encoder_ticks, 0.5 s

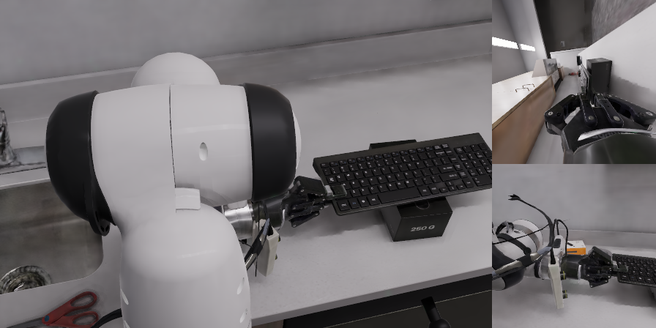R joints -10 13 0 -147 -99 94 77, 384 -327 114, 0 -100 -1, 11 0 -99, 11. Camera -194 11 874, 66 -19 -72, -27 -96 1
1939,2192,2049,374,926,3112,2923,11

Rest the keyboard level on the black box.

1938,2240,2047,400,921,3100,2961,0
